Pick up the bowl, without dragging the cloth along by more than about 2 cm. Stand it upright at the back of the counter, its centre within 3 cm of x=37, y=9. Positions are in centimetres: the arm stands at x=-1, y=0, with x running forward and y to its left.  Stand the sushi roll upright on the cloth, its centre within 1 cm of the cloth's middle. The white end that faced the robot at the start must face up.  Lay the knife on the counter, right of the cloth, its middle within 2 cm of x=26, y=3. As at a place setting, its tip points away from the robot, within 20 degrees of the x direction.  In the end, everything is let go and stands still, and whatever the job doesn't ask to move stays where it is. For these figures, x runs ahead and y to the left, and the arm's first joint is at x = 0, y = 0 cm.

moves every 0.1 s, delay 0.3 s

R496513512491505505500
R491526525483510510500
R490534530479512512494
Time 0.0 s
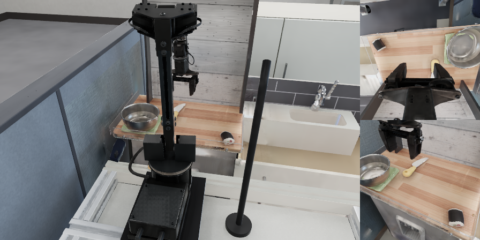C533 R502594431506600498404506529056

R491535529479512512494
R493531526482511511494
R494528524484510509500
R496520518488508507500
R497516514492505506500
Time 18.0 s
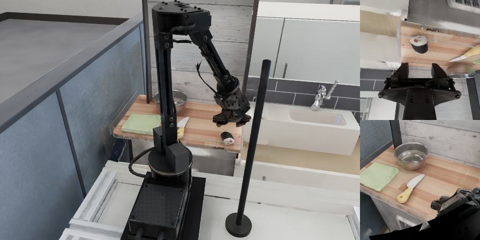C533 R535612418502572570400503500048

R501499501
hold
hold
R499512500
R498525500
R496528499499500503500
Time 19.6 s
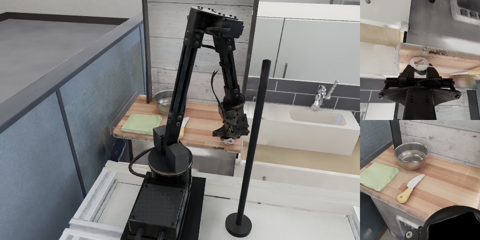C533 R536624419502571571400505498025

R501483499500500499490
R503478499500500497490
R504478498499501497490
R504487499499501497490
R503495500
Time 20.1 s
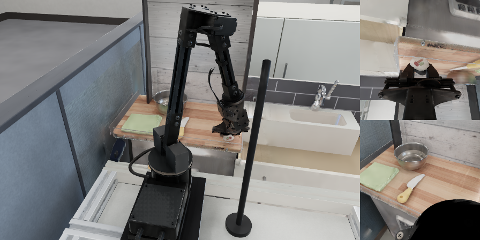C533 R535619419501570571400503499025

R502499499
R502500499
hold
hold
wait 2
R486500505492497490490
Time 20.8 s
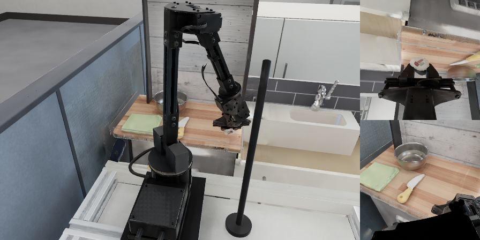C533 R536615419503571571400505500025

R471500510485494480490
R458498516484488479490
R455499517484485480490
R454499517482485481490
R452500516480485483490
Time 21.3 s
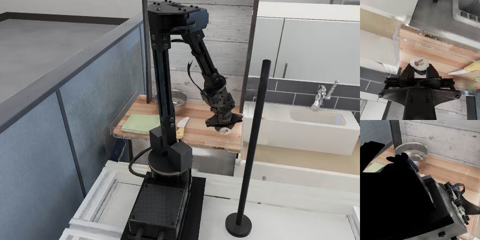C533 R531616420516580558403523495025

R451500516478489486490
R452499519477493486490
R453502517474497488490
R454503515474503491490
R458503513474508494490
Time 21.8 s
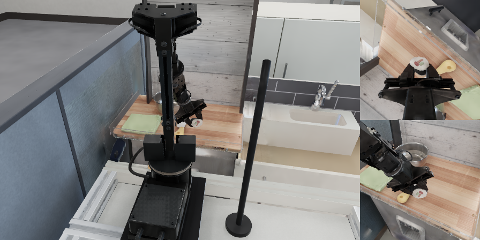C533 R511615426537588530417545467025

R460504512474510497490
R463504511474512501490
R465504510474513503490
R468504510475512505490
R469504509475511507490
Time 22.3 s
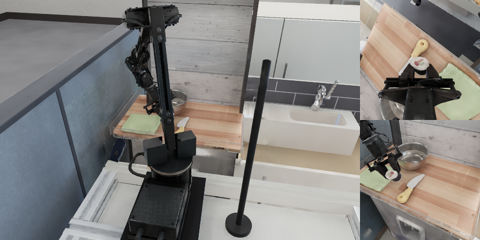C533 R491614432548585481417537458025

R472506509477509508490
R476508510480507509490
R484515512488504506490
R490521513494502504490
R495519507496501503490
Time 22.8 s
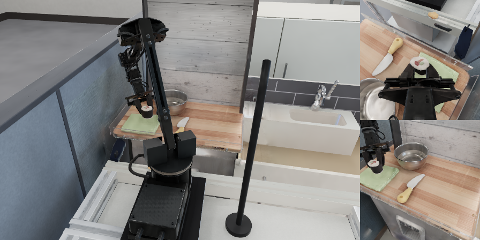C533 R475614437533571438407512465025

R498517503
R499510501
R499504501
hold
R499502500
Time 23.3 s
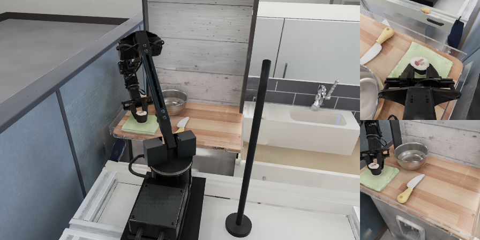C533 R471621440530566431406506466025

R499502500
hold
hold
hold
hold
hold
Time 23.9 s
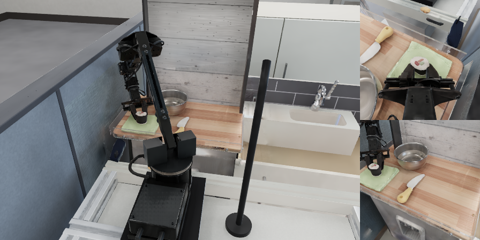C533 R471622440529566430406505466025

hold
R500500500500500500529
R500500500500500500529
R500500500500500500522
R500500500500500500505
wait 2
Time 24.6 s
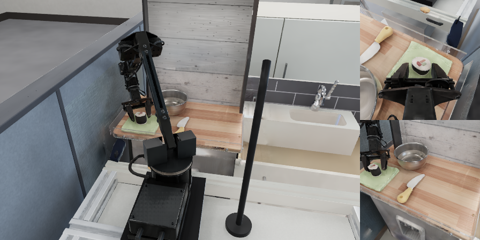C533 R471622440528565430406504466049

hold
R501482496
R502463491501499499500
R502451492
R501449496
R500471498
R500491499
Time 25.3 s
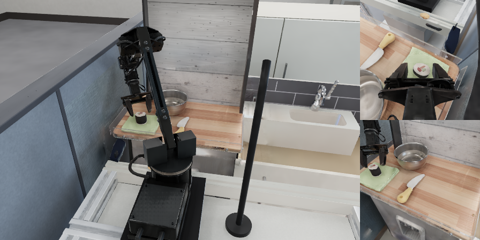C533 R471614439528567431406504466051

R500498499
hold
hold
hold
hold
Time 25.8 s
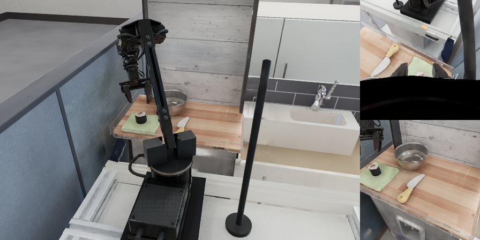C533 R471604438527567431406504467051

hold
hold
hold
hold
hold
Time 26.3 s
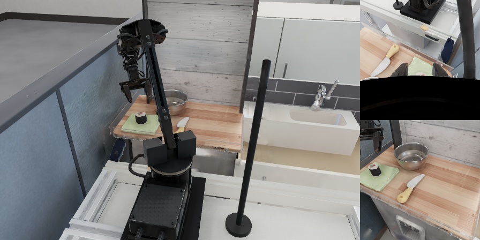C533 R471604438527567431406504467051

hold
hold
hold
hold
hold
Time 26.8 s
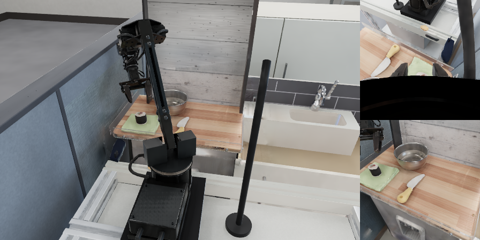C533 R471604438528567431406504467051

done
